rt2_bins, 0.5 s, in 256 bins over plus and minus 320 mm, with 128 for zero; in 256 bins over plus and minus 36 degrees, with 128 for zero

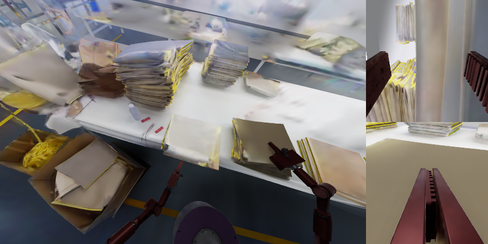R 747 -296 170, 90 34 -28, 35 -93 1, 0. L 565 311 17, 93 -36 -1, -1 0 -100, 60. Base. Camera 457 360 817, 50 -3 -87, 11 -99 9

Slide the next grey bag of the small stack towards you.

0 132 130 118 128 128 128 255 128 128 128 128 128 128 90 128 128 128
